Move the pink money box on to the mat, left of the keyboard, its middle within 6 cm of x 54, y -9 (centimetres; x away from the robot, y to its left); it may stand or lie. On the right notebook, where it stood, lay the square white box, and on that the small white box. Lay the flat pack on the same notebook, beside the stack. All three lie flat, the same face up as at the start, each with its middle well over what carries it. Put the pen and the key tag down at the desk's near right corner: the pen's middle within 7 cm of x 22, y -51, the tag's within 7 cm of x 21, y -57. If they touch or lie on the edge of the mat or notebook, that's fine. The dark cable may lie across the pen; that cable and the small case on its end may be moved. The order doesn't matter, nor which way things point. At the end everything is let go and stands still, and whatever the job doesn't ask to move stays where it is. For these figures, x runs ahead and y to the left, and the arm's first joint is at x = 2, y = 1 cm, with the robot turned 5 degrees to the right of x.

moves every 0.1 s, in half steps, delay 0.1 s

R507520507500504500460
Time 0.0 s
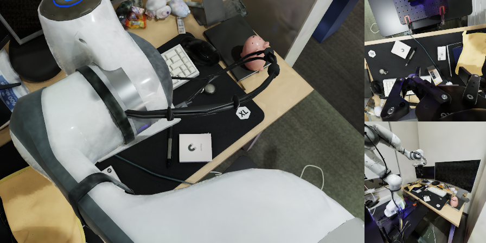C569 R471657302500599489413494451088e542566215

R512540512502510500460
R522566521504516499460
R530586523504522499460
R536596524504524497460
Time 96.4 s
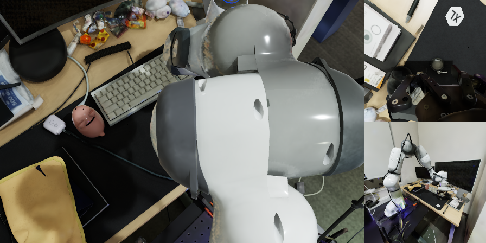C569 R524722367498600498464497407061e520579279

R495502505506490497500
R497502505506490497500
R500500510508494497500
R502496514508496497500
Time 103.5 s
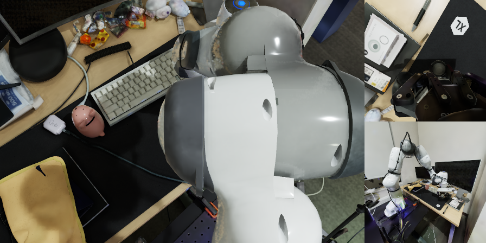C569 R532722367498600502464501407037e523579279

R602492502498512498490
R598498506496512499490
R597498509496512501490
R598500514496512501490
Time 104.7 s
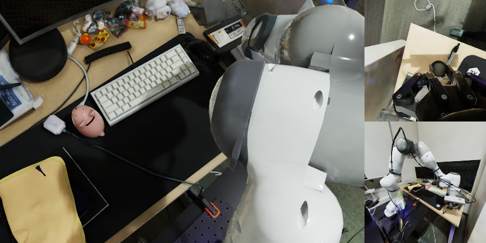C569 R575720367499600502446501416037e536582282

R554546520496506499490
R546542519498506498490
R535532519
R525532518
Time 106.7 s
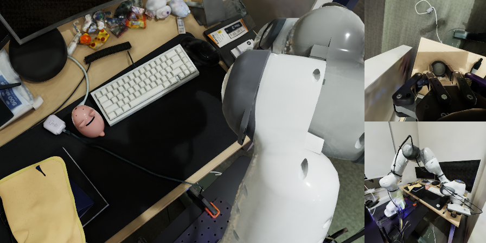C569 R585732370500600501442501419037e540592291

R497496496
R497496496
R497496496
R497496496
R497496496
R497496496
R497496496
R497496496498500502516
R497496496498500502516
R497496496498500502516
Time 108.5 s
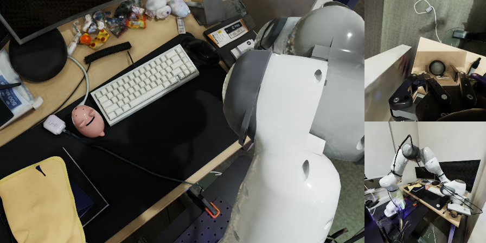C569 R584732369499600500442500419053e540591290

R500424500500500498536
R495384497500500498533
R494358491500500498524
R478352475499500496514
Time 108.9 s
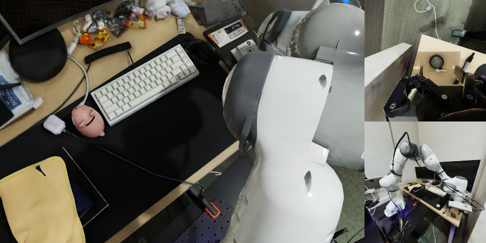C569 R583722371497600501443499418079e539587286

R462356464497502494505
R444368452497504492500
R435374448497504492500
R454416457499504494500
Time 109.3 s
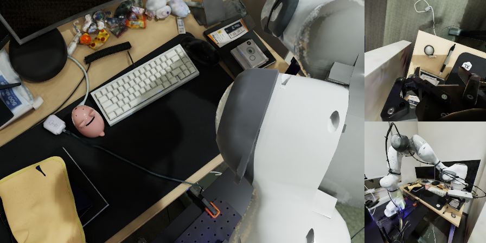C569 R577700368497600501444499417088e536576274

R477454469499504494500
R500486478499506494500
R512504486497506492500
R513508494497506492500
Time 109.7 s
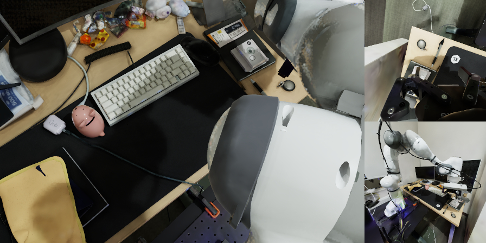C569 R572691364496600502444499417088e533571265

R514506498497504492500
R511502502499504492500
R507502505499502494500
R505502505
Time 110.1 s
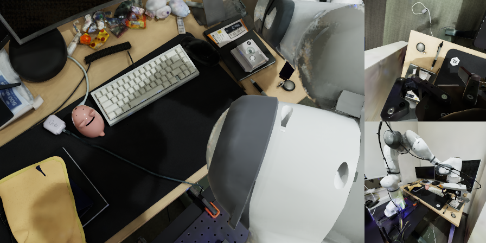C569 R573692363498600500442499418088e533571265

R503502508
R505502507
R505502507
R505502505
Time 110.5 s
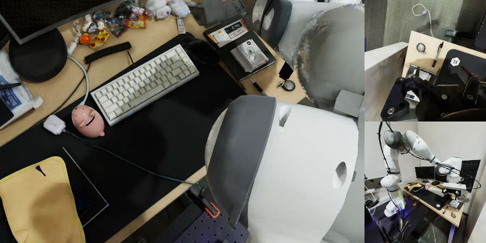C569 R573692363499600500442500419088e533571265

R503502506
R501500504
hold
hold
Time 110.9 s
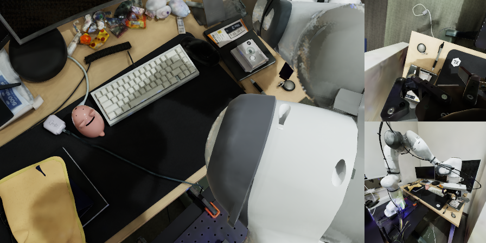C569 R573692363500600500442500419088e533571265

hold
hold
hold
hold
hold
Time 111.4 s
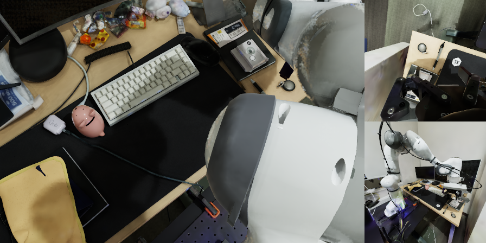C569 R573692364500600500442500419088e533571265

hold
hold
hold
hold
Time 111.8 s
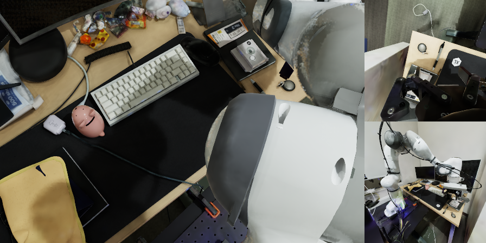C569 R573692364500600500442500419088e533571265

hold
hold
hold
hold
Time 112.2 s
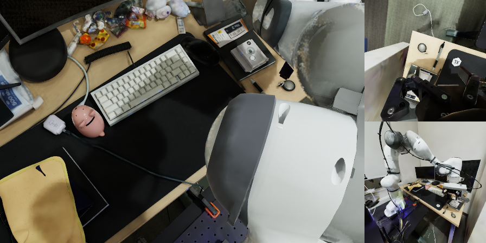C569 R573692364500600500442500419088e533571265

hold
hold
hold
hold
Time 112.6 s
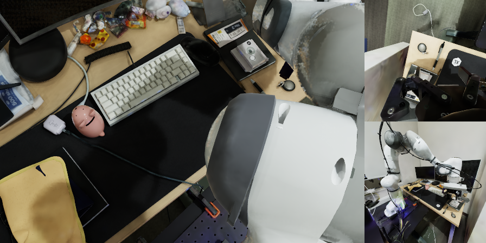C569 R573692364500600500442500419088e533571265

done
